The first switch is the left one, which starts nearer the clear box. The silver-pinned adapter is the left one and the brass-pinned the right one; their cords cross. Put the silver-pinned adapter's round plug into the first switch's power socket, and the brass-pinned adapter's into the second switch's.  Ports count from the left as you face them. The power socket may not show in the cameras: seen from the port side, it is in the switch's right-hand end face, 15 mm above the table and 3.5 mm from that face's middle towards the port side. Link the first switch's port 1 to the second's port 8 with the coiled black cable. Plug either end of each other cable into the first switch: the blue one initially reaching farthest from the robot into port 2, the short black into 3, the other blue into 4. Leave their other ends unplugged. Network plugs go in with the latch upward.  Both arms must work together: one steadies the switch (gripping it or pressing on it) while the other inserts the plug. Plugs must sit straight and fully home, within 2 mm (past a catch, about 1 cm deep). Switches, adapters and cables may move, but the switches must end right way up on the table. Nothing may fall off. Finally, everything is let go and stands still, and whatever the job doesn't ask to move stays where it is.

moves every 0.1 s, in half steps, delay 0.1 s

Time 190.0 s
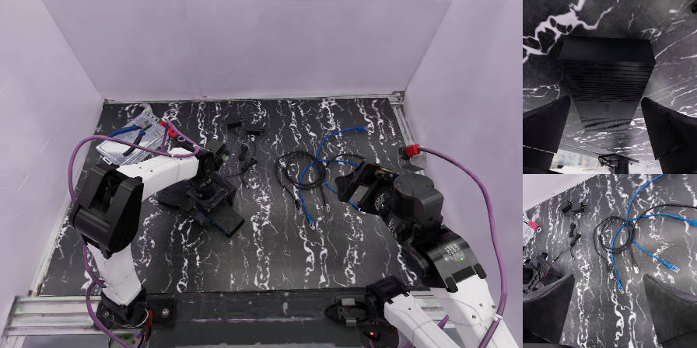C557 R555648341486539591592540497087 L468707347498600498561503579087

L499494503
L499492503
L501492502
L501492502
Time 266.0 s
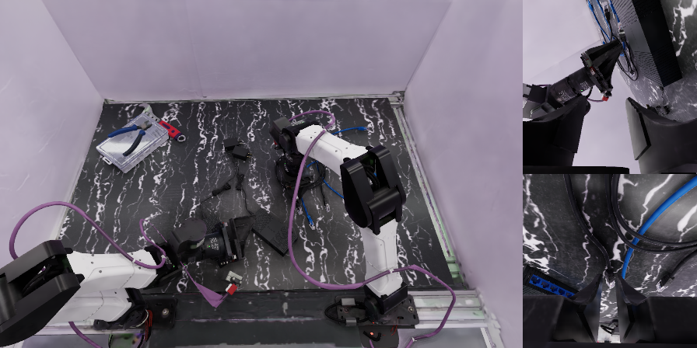C557 R526705361500600499596500528016 L495685332586536537456588517048

R504528488
R505528485496496498500
R505528485496496498500
R504524488496496498500
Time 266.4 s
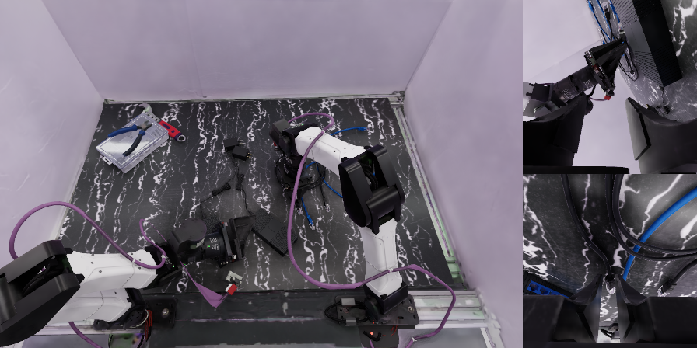C557 R526707362500600500596500528016 L495685332586536537456588517048

R503524489
R504524488
R505522485496496498500
R505520485496496498500
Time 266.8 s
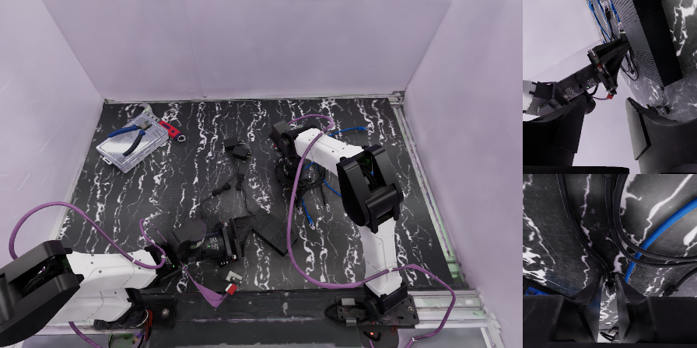C557 R526709362500600500596500528016 L495685332586536537456588517048

R505516485496496498500
R500500500500500500500
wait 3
R501500494
R504500488
R506500487
R505500485
R506500487
R506500487
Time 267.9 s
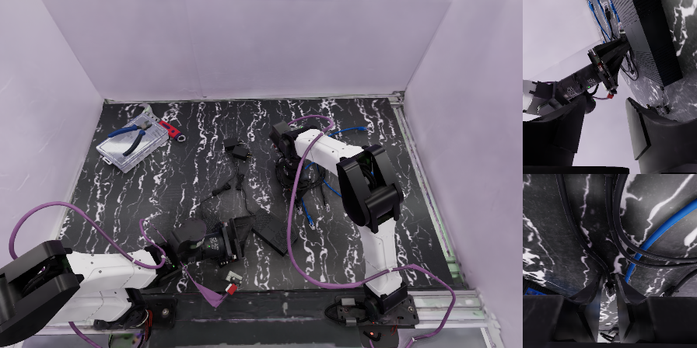C557 R526709362500600500596500528016 L495685332586536537456588517048

R506500487
R506500487
R506500487
R504500488
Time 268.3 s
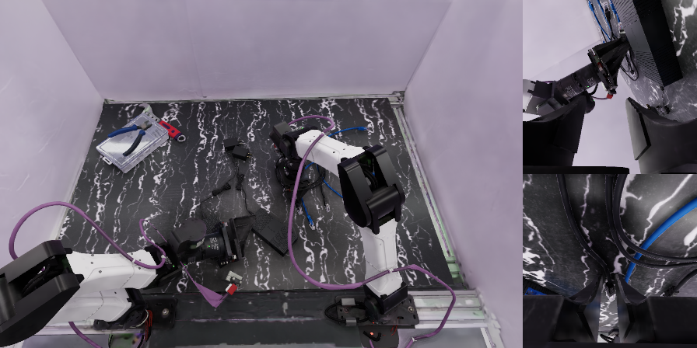C557 R526709362499600501596500528016 L495685332586536537456588517048

R504500491
R504500491
R505500492
R505500492496500498483
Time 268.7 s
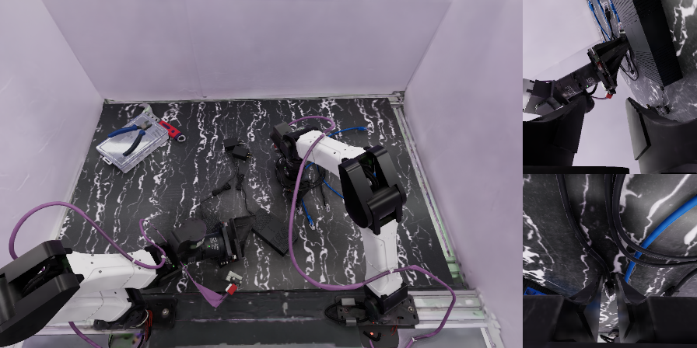C557 R526709361499600502596500528016 L495685332586536537456588517048

R503500493496500498483
R501500494497500499491
R501498497
R501496497
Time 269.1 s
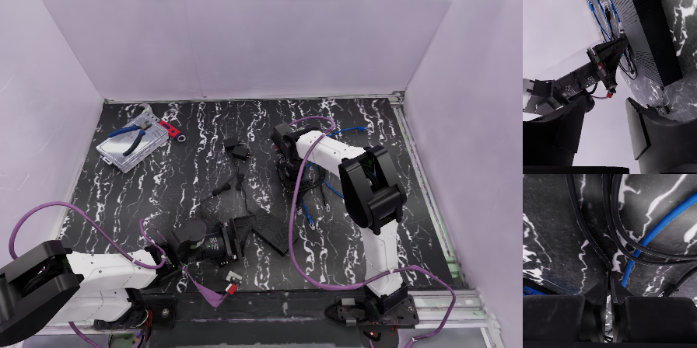C557 R527709361500600501596500528003 L495685332586536537456588517048

R501494497
R501478497
R499464498
R494448499497508499497
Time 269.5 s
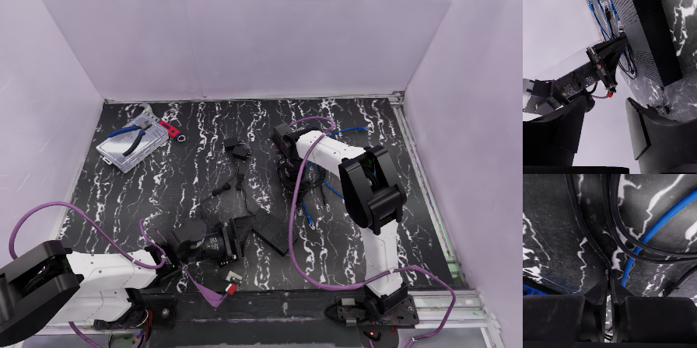C557 R527709360501600499596500528003 L495685332586536537456588517048

R486434504500514500497
R477436505498528501497
R476450496494538499497
R474464485488546496497
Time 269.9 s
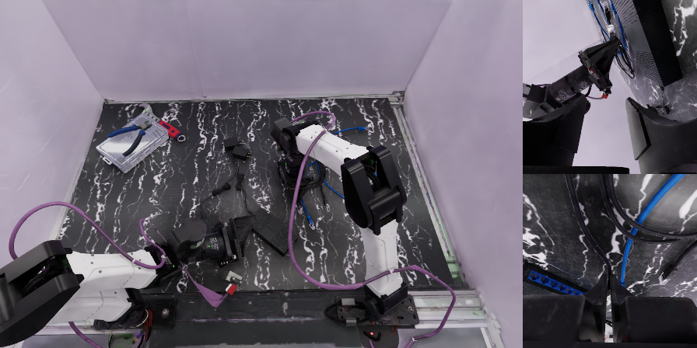C557 R527703359502600496598499521003 L495685332586536537456588517048

R474472481485550495497
R470482479481554493497
R468488475481554493497
R467488474480554491497
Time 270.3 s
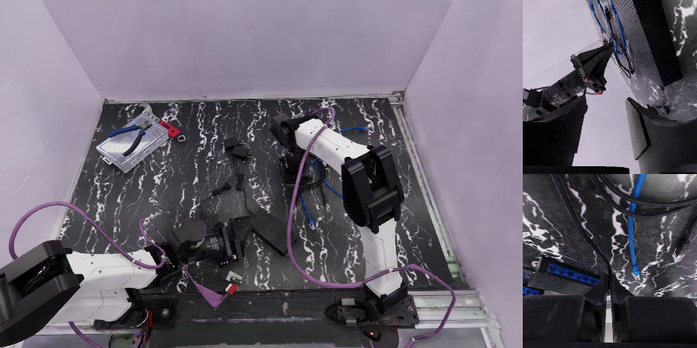C557 R525699356503599488600497499003 L495685332586536537456588517048

R467486474481554493497
R465484475481556493497
R465484475481556493497
R465486475480556491497
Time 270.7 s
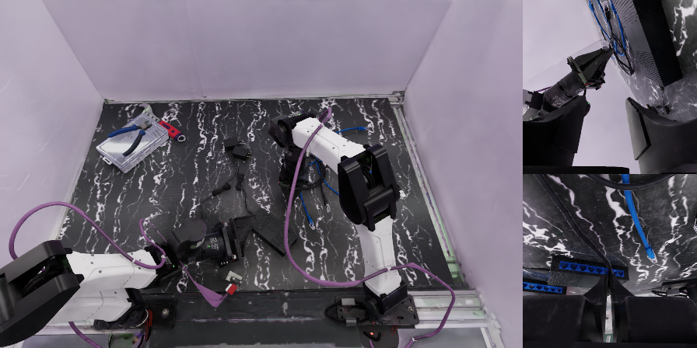C557 R522698352502598478596492475003 L495685332586536537456588517048

R465486475479556492497
R465486475479556492497
R465486475479556492497
R465486475479556492497
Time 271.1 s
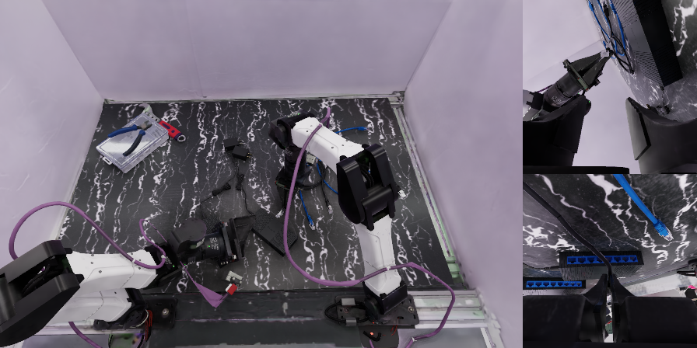C557 R518696348499595469587485452003 L495685332586536537456588517048

R466486472478556490497
R468486471478554490497
R471486469478550490497
R476486473481540493497
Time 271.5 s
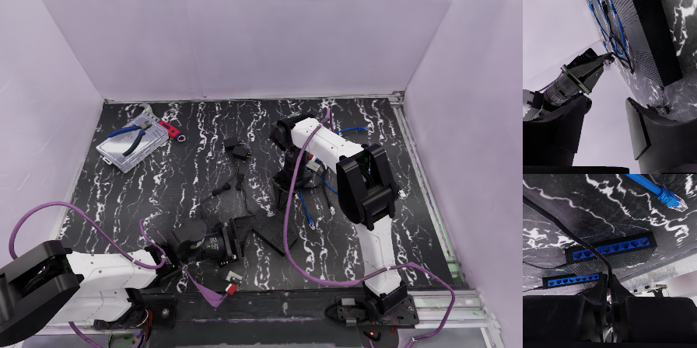C557 R515695346494592462572477434003 L495685332586536537456588517048

R477482474482536494497
R478480476485534495497
R478476476486534497497
R479476478489530497497
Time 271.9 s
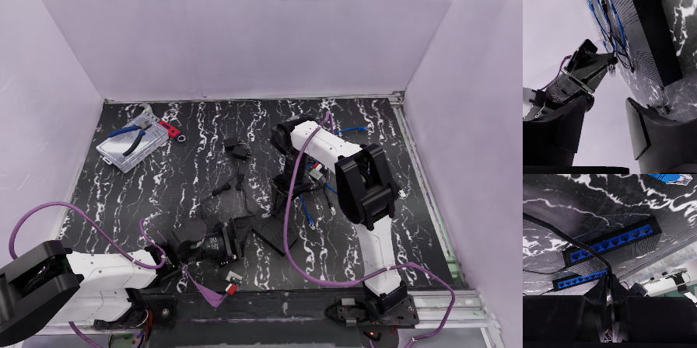C557 R513696343491589456558469425003 L495685332586536537456588517048

R479472482492526498497
R482474490496518500497
R486478492498510501497
R489480493500506500497
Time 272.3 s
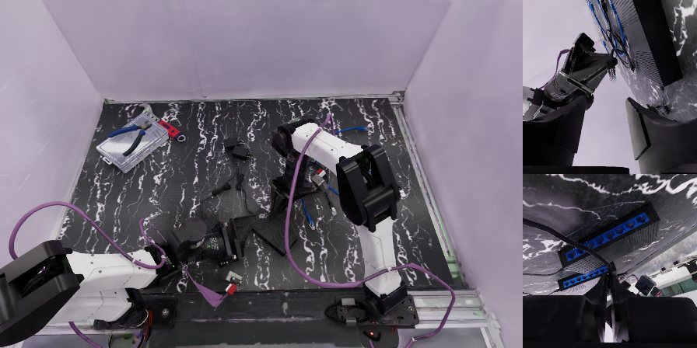C557 R511695341487587453549464421003 L495685332586536537456588517048

R491480494
R491480494
R493482493
R495486496
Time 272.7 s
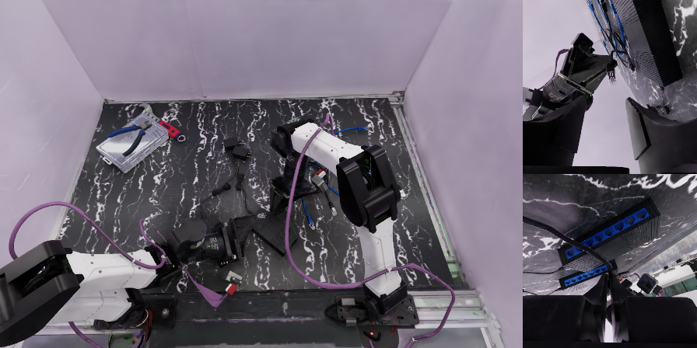C557 R510694341487588453548465420003 L495685332586536537456588517048

R499492498
hold
hold
hold
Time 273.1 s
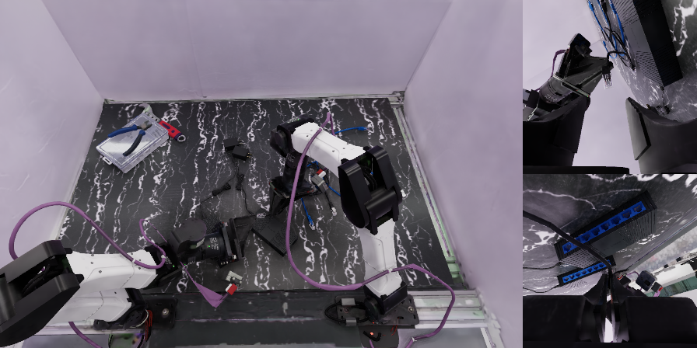C557 R510692340486587453547464419003 L495685332586536537456588517048

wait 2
L503500501498500497500
L504502502496502493500
L509504506489504483500
L513512509483504477500
L520520509481506477500
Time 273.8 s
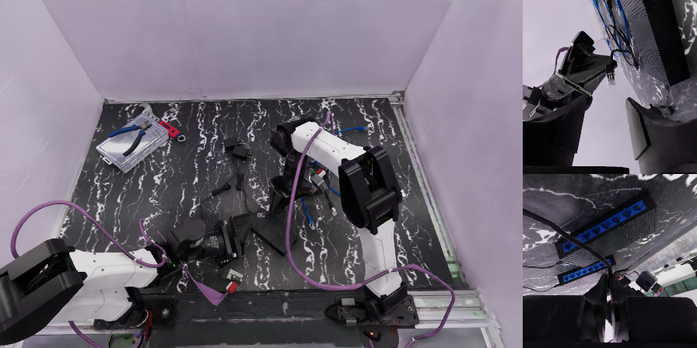C557 R510692340486588454547465419003 L495684333587532537459590517048

L524514504482506476500
L523502502489506479500
L522494501491506482500
L521492503494504487500
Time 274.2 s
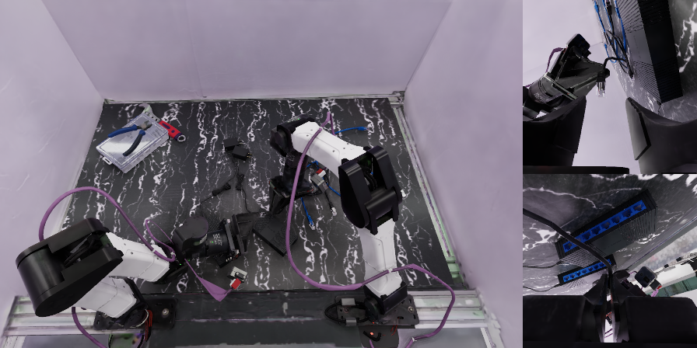C557 R510692340486588454547465419003 L498688334590528534466594511048

L523496502495504492500
L522500505496502493500
L525498506497502495500
L528496506497502495500
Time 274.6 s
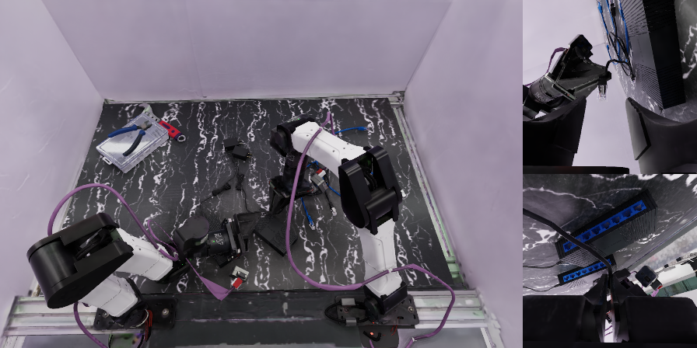C557 R510692340486588454547465419003 L499688335591526533469595510048

L524494504497502495500
L520496502
L514498500
L513500499
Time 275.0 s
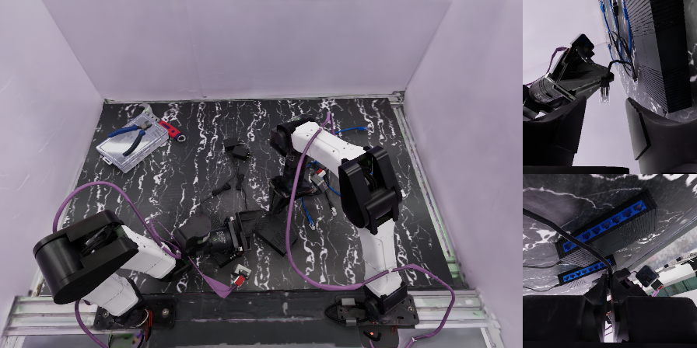C557 R510692340486588454547465419003 L500687336591525534470595510048

L513500499
L513502499
L512500500
L508500502
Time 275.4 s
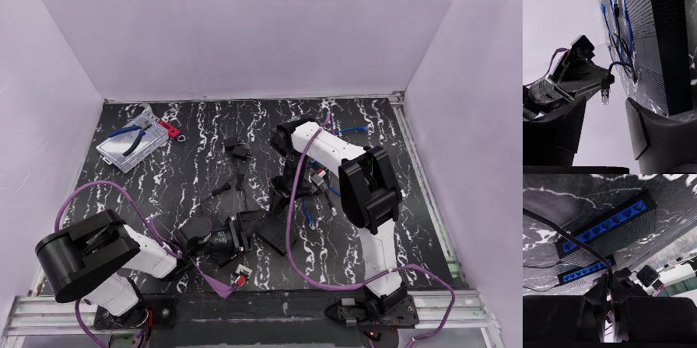C557 R510692340486588454547465419003 L501687336591525533471595509048

L504498502
hold
hold
hold
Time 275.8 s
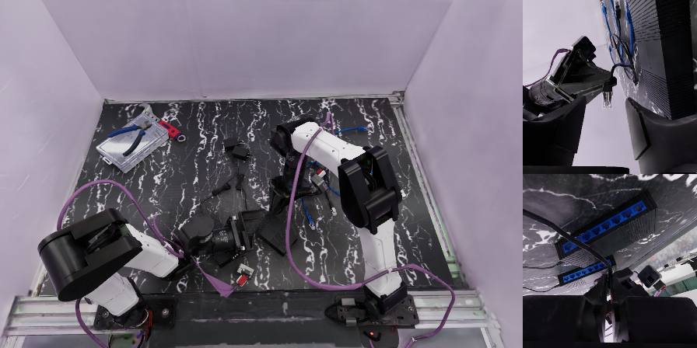C557 R510692340486587453547464419003 L502687336591524533472595509048

L498502501501500502460
L498502501501500502460
L498502501501500502464
L499500498501500502489
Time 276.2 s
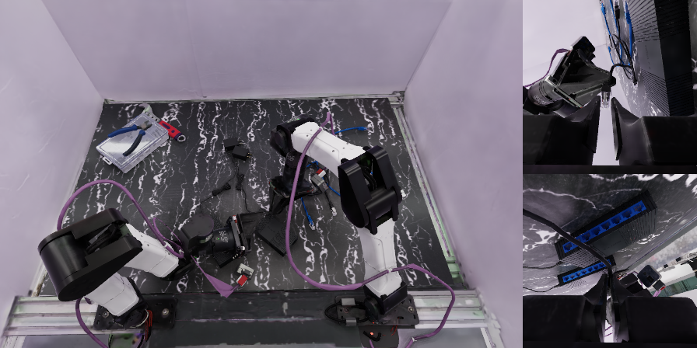C557 R510692340486587453548465420003 L502687336591524533471595508012

L499500498500500500490
L500500500500500500490
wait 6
R500500500501500502521
R500500500501500502521
R500500500500500500519
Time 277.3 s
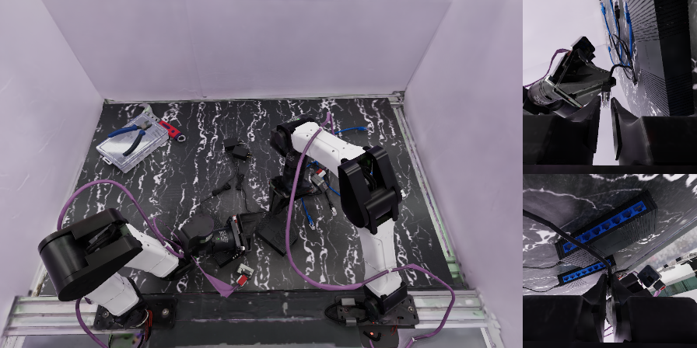C557 R510692340486587453548465420013 L502687336591525533471595508011

hold
hold
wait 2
R497500499506504506500 L499500498480496494490
R494502499511508510500 L499500498458490486490
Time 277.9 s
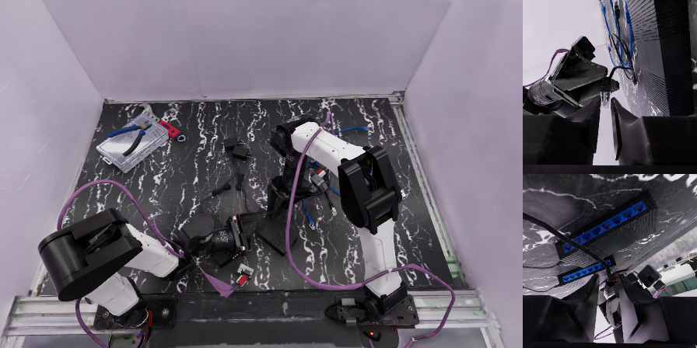C557 R510692341486588454548465419024 L502687336591525533471595508011

R493502497516512514500 L500500500424482472490
R489492497521514518500 L500494500398474462490
R484484505524516520500 L502496499381470457490
R481484507525518522500 L500502496370470454490
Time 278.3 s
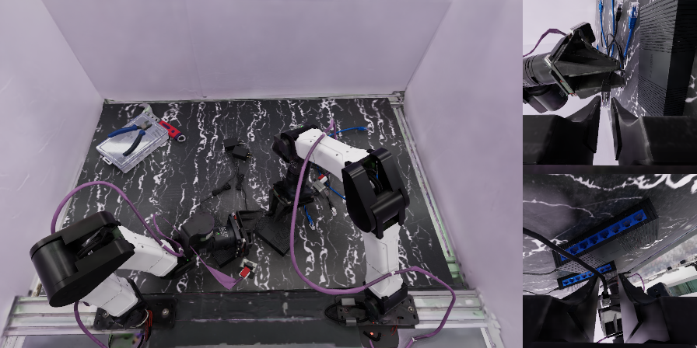C557 R510695338482589458546469417024 L502687337591523533484596478011

R483490506523518521500 L497510492364470456490
R483492503523518521500 L496516490361470455490
R482490504523518521500 L495514492358470454490
R482486504524518523500 L497508488359470452490
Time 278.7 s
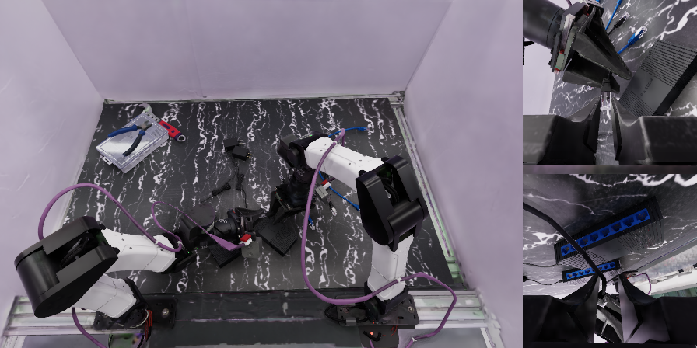C557 R510695337474591467542480411024 L502686337591523534510568428011

R483482506524518523500 L497506488372474457490
R483480506522518524500 L496506486387478462490
R483480506517512520500 L496506486420486474490
R482480509512508516500 L495506489448492485490
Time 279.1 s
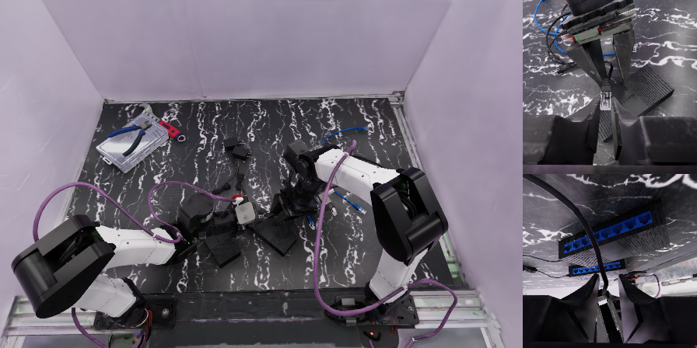C557 R510696337466591478536491407024 L503687337591523534531517406011

R485482510508504514500 L498504489471498492490
R485484507506504510500 L497504492483500496490
R489486505505502508500 L499500494489502497490
R491488501504502507500 L497500495492502498490
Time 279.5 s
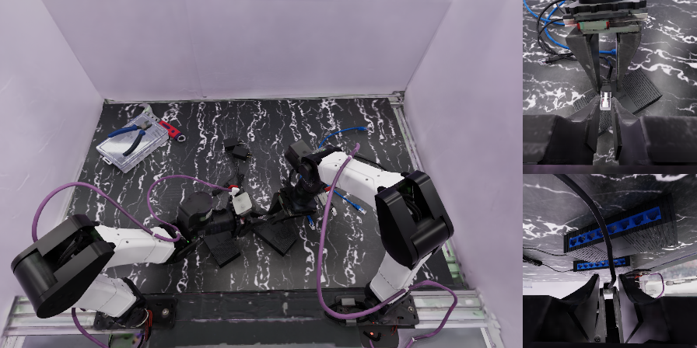C557 R509695338462591482534495406024 L502687336591524534535502406011

R493488500504502507500 L498500497
R496492498
R497496499 L500496500
L500496500
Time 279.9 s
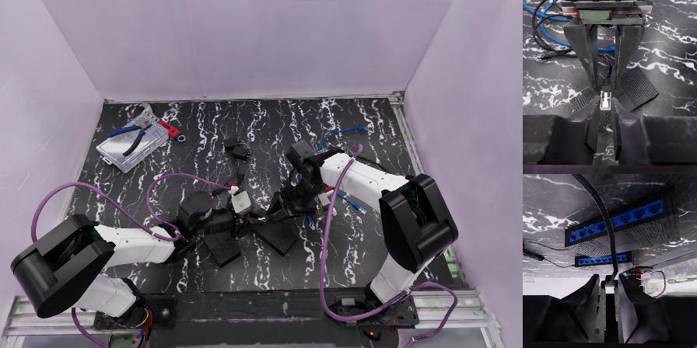C557 R508693338460590484533498406024 L502688335591525532534498406011

L501494502
L501494502
L501494502
L501496502
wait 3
R503504498
R508508497
R507508496
R507506496
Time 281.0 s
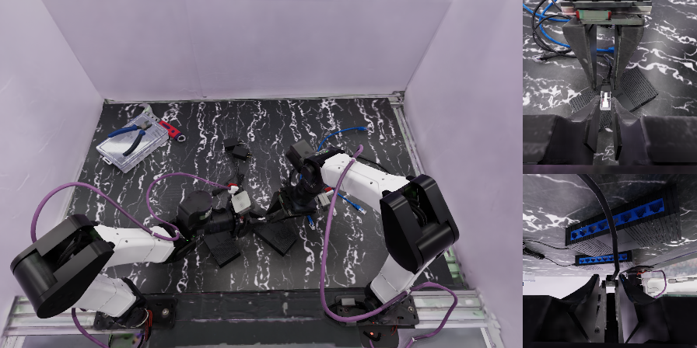C557 R508693337459590484533498406024 L502688335591525532534498406011

R506502501
R504500502
R504500502
R504500502
R504500502
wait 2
R500498500500498500476
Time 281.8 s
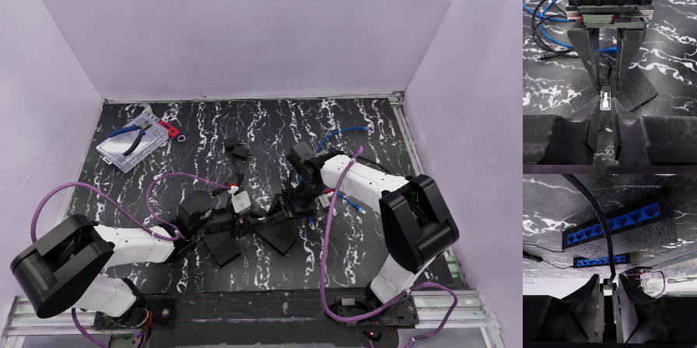C557 R509694337460590483533497406024 L502688335591525532534498406011

R500498500500498500476
R500498500500498500485
R500498500500500500495
R500498500500500500495
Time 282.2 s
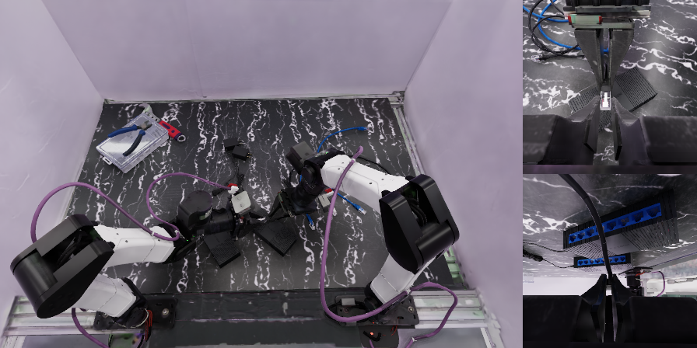C557 R508694337459590483534498406006 L502688335592525531533498406011

R500498500500500500495
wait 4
L498498501500500500540
L498498501500500500540
L498500501500500500540
L499502498498500501540
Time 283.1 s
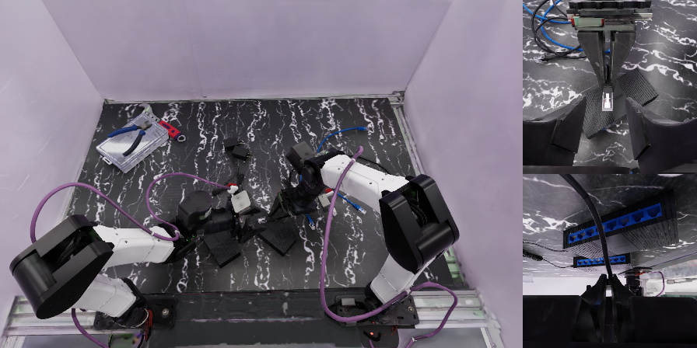C557 R508694337459590483534498406006 L502687336592524533534498406049

L499504498499500503535
L499506498499500503523
L499506498
L500506496
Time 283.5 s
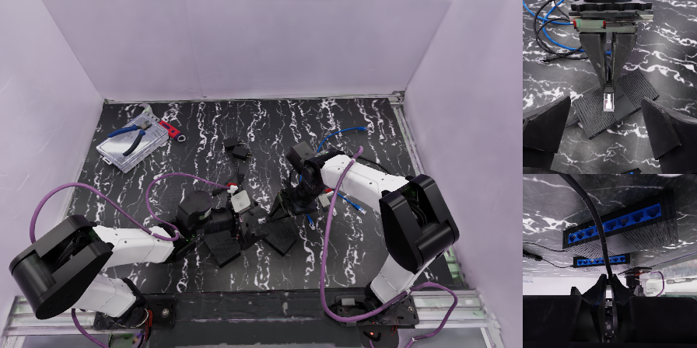C557 R509694337459590483534498406006 L502687336591524533534499406086

L500506496
L501506497
L491502494
L482498490
L463490483496498500500
L447488476494494501500
